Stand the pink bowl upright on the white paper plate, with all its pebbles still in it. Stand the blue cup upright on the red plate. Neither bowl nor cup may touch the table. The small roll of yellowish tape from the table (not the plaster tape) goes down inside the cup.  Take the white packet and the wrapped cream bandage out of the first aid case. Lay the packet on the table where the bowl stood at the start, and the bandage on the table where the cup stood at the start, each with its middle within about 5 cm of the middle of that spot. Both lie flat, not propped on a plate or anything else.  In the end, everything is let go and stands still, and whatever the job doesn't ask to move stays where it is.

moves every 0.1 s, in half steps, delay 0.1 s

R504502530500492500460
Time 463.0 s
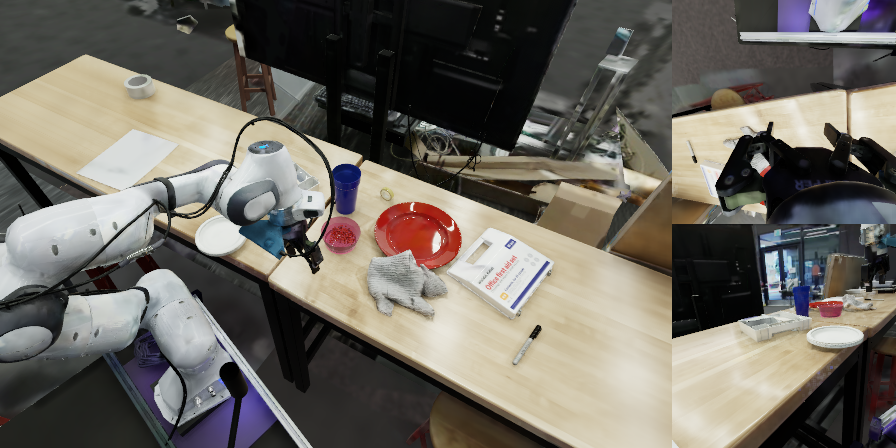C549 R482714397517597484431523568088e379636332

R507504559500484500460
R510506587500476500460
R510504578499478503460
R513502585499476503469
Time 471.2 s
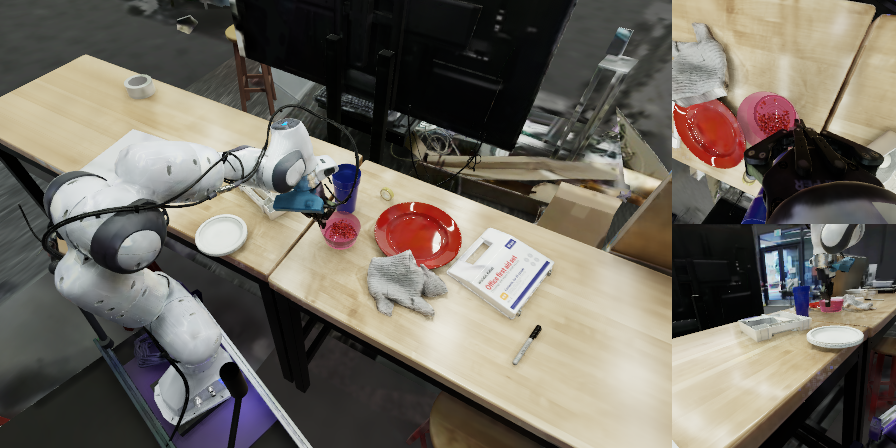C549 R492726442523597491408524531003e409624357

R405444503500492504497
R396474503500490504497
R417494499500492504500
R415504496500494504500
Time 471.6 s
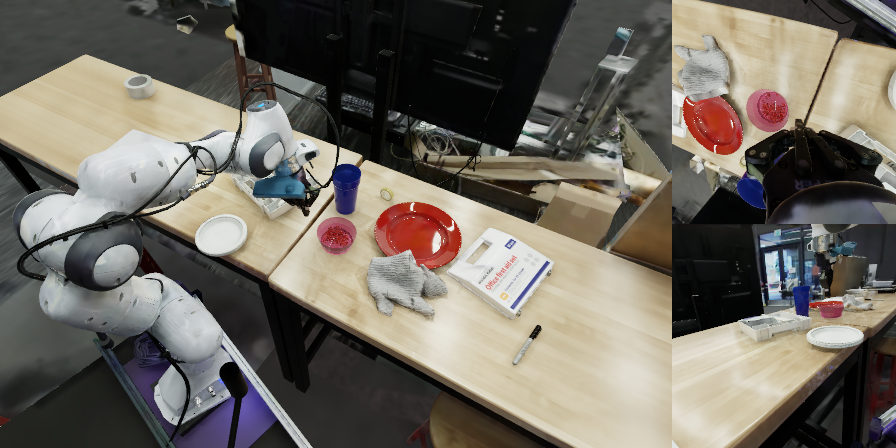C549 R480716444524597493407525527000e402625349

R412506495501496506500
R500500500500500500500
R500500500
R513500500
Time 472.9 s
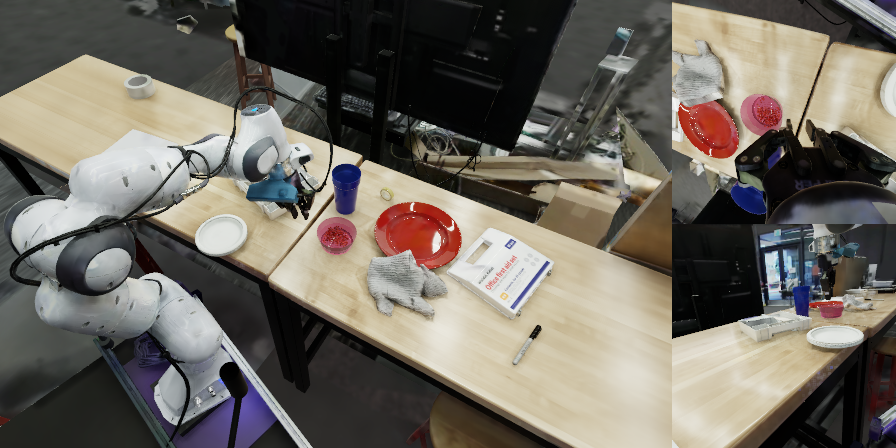C549 R478718442523597493408524530032e400625348

R540506513499496503500
R538504512
R535504512499496503500
R532504511
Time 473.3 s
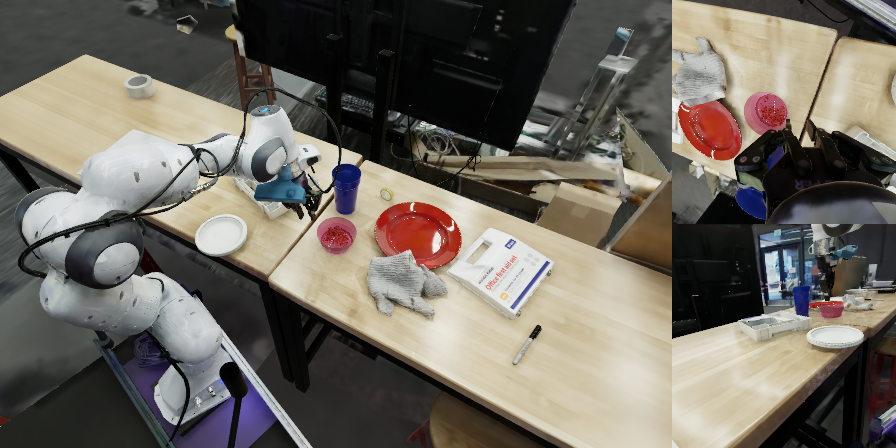C549 R482719443522597492408523531033e403625351

R531504509499496503500
R531504509
R527502509
R521502510
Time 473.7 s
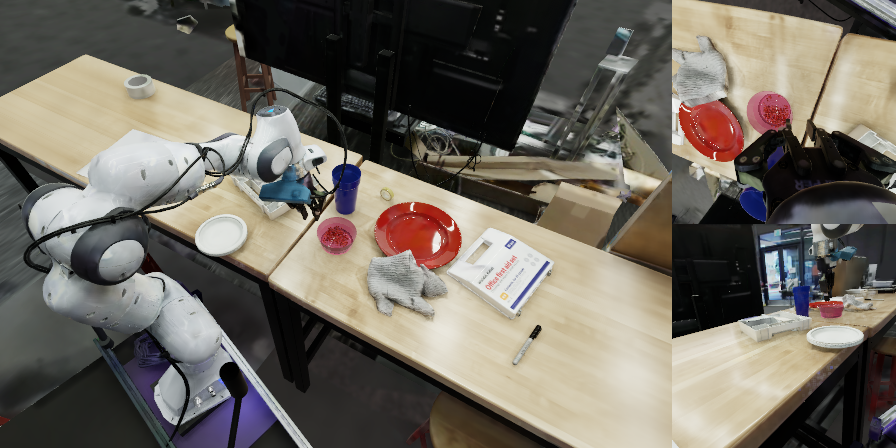C549 R485720443521597492408523532033e404624353

R516500510
R513500509
R513500507
R513500507
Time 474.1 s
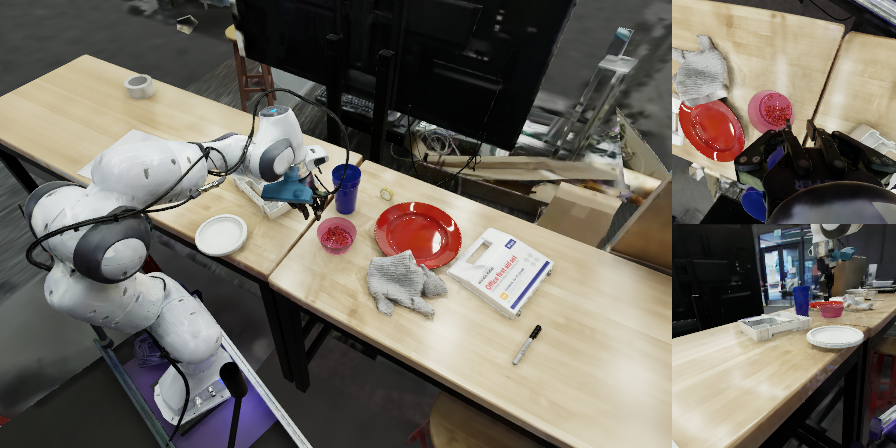C549 R486720443521597492408522531033e405624354

R510500506
R507500505
R504500504
hold
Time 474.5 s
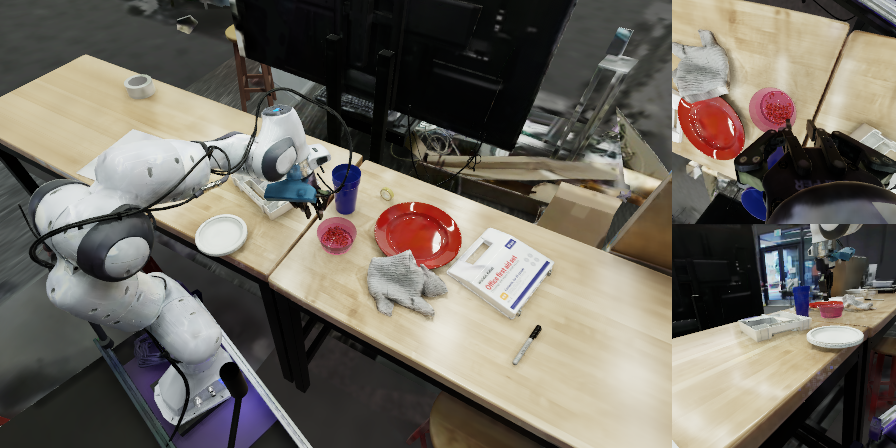C549 R487720444521598492407522529033e406624355

hold
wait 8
R503524496
R505542493
R507558492
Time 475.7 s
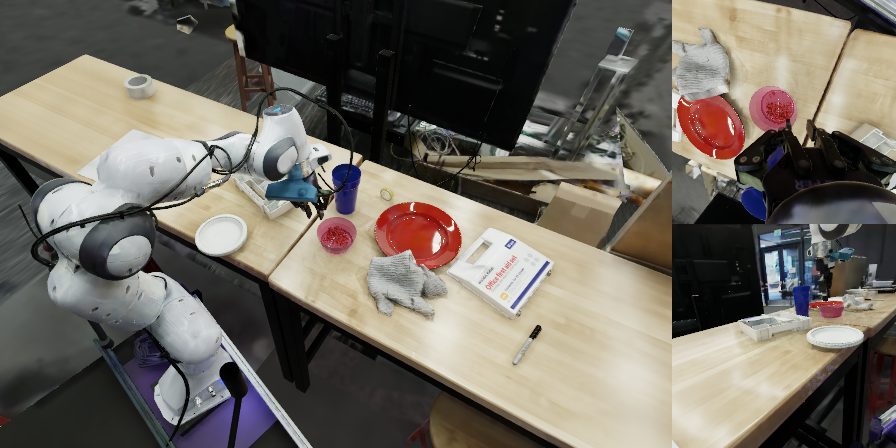C549 R488721444521597492407522529033e407624355

R507550492
R507546492
R506540495
R506538495
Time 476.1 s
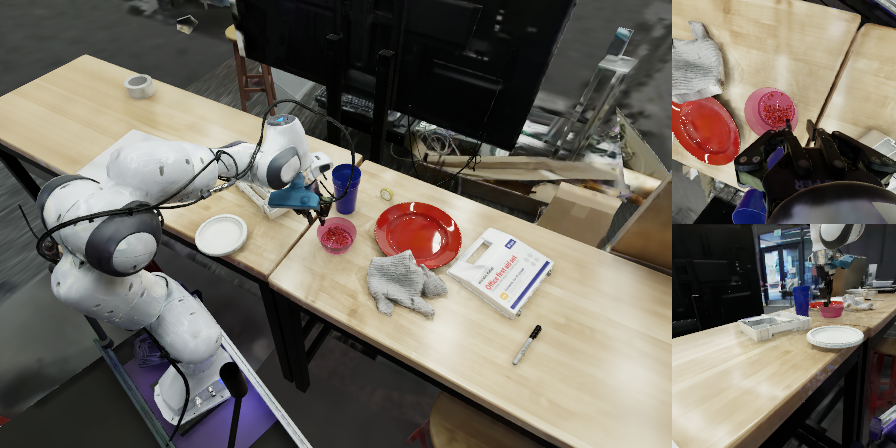C549 R489727443521598492407522528033e409624357

R506534495
R506532495
R506530495
R506528495
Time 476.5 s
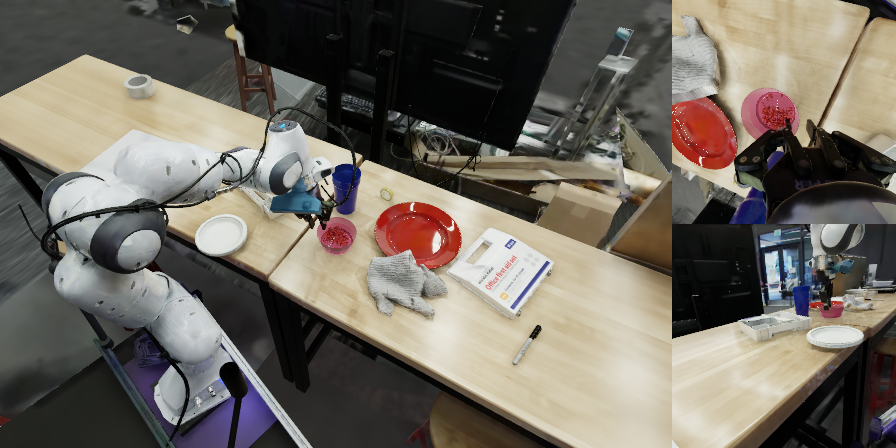C549 R489731443521598492406522527033e410624358

R504528494
R504524494500506500500
R502518495500506500500
R503512496502506499500
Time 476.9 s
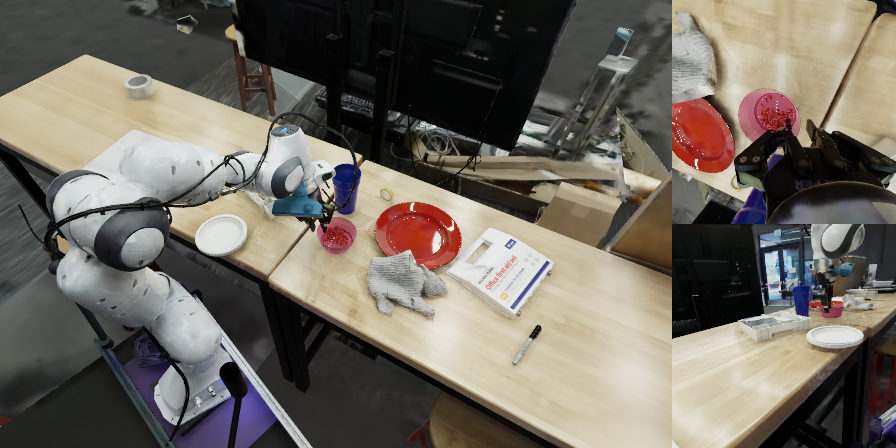C549 R490734443520598492406522527033e411624359

R501510497502506499500
R501508497502506499500
R500508496
R501506497
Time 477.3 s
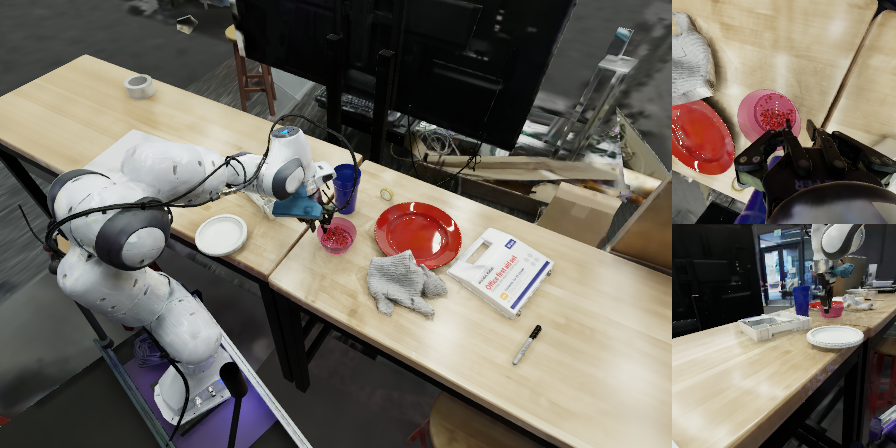C549 R490734443520598492407522529033e411624360

hold
hold
hold
hold
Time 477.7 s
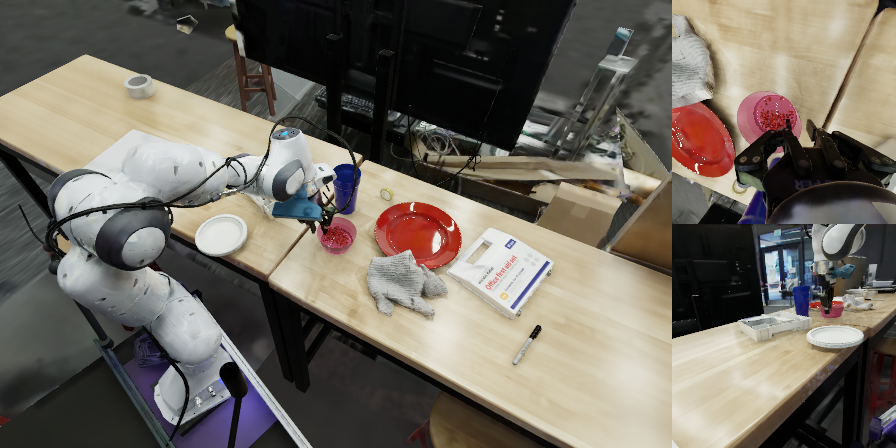C549 R490735442520598492407522530033e411624360

R500498500500500500467
R500498500500500500467
R500498500500500500469
R498498501500500500480
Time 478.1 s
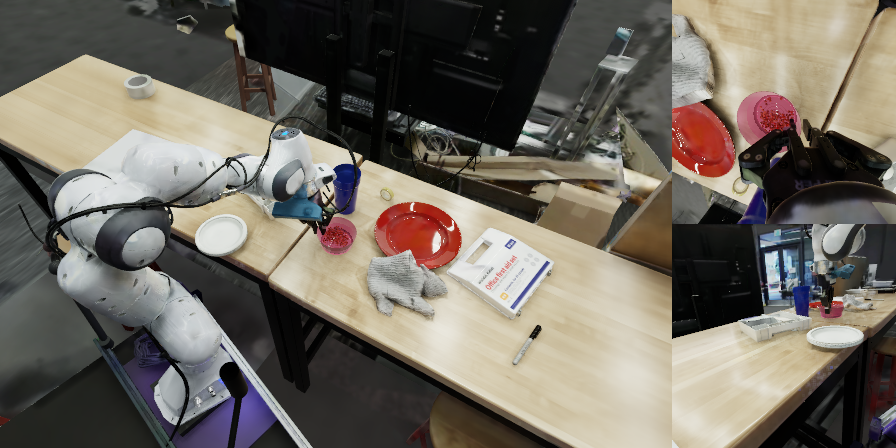C549 R490735442520598492407522530015e411624360

R498498501500500500490
hold
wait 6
R500460500
R499420498
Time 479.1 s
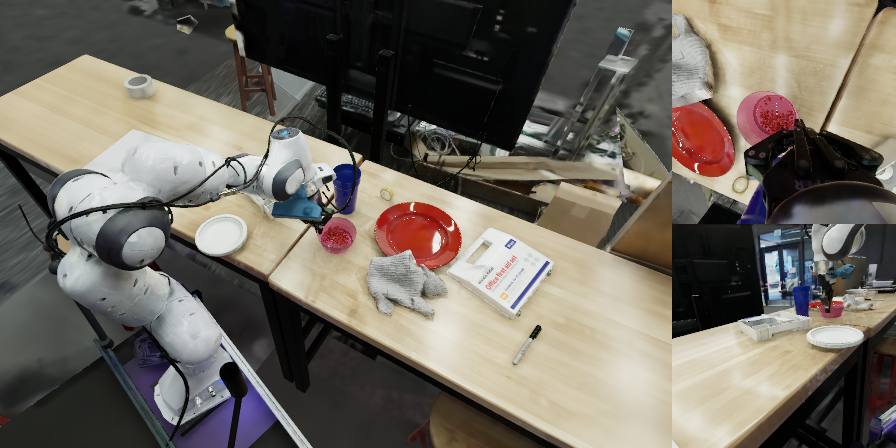C549 R490735443520598492407522530002e411624359

R479392497
R453378496
R419408496499492503497
R397442496500484504497
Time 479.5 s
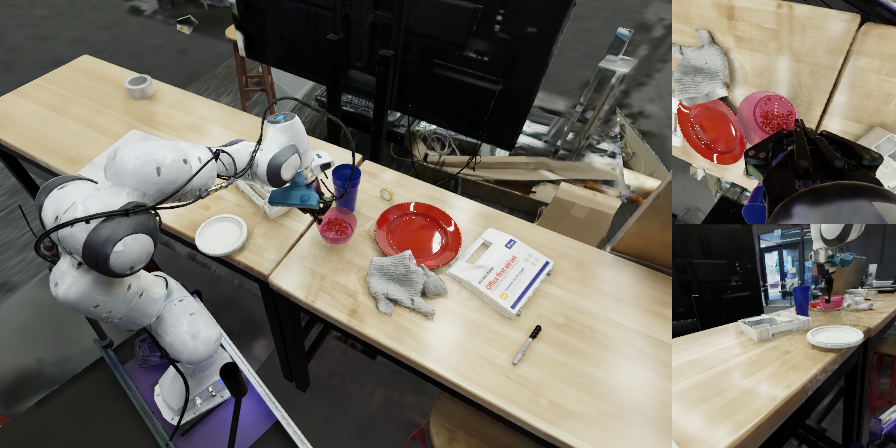C549 R489722443522597492408524531002e407624355

R387472494500480504497
R408490490500482504497
R410498485500484504497
R407502484501484506497
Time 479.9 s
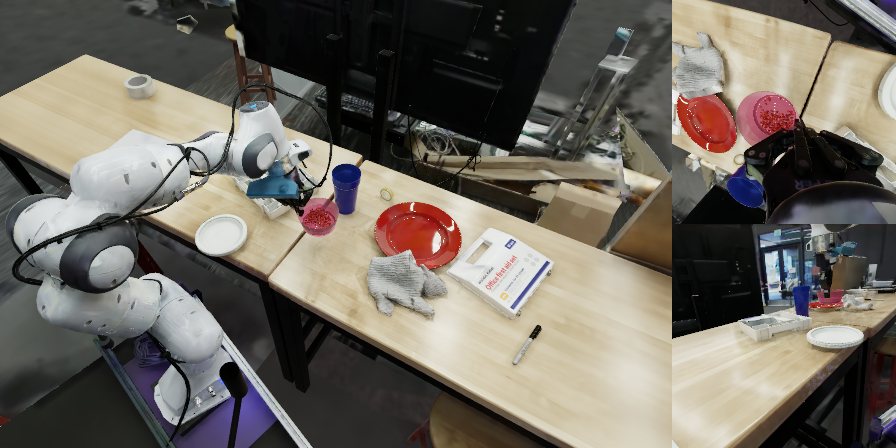C549 R476717444524597493406525525002e400626348

R394502486501484506497
R410500485501486506497
R407498484500486504497
R405500485500486504497
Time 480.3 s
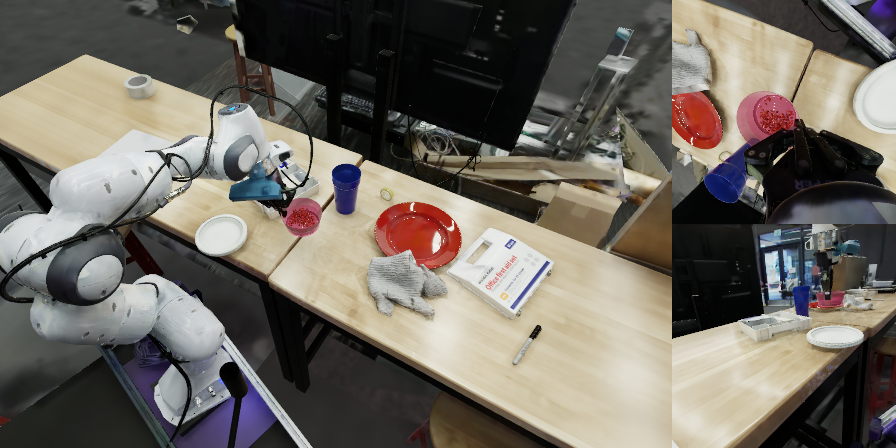C549 R464718444524597494405524518002e396627342

R394500486500486504497
R411500487501488506497
R409500488502490504497
R406500487503490505497
